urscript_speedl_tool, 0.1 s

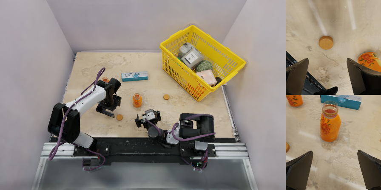R 16 878 359, -33 11 94, 94 -9 34, 86. L -166 881 378, -11 99 3, 34 1 94, 76. Camera 972, 0 88 48, 100 0 0

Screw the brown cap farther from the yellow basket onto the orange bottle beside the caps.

speedl(in_tool([-0.026, -0.015, 0.002, -0.03, 0.03, 0.04]), a=5) # right
rq_move(0) # right
speedl(in_tool([-0.015, -0.014, 0.021, 0.00, -0.12, -0.14]), a=5) # left
rq_move(31) # left
